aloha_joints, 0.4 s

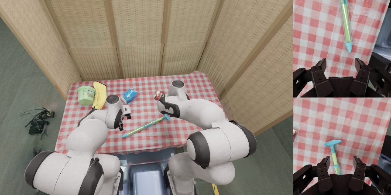R joints 6 -16 2 -155 1 139 36, 389 -197 173, 0 0 -100, -96 -27 0, 52. L joints -4 -30 -14 -169 -11 140 19, 304 165 156, 0 0 -100, -95 -30 0, 63. Camera -159 10 1164, 57 -3 -82, -3 -100 2
[-0.078, -0.517, -0.242, -2.955, -0.185, 2.447, 0.340, 0.74, 0.101, -0.276, 0.032, -2.708, 0.019, 2.426, 0.633, 0.62]

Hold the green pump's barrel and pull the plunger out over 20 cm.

[-0.101, -0.328, -0.352, -2.973, -0.235, 2.655, 0.154, 0.74, 0.128, -0.061, 0.044, -2.663, 0.007, 2.596, 0.557, 0.62]
